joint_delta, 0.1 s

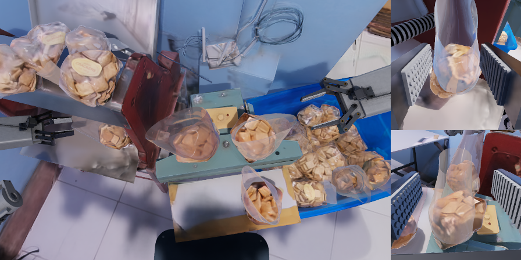R joints -51 74 114 -68 102 118 -78, 473 -185 307, -27 93 -24, 94 30 14, 64. L joints 46 67 -145 -35 -61 109 87, 512 503 60, 29 -90 -33, -92 -36 14, 45. Camera 191 74 896, 36 2 -93, 4 -100 0

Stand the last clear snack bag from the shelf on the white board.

R500500500500500500500501 L507523498477497489492503
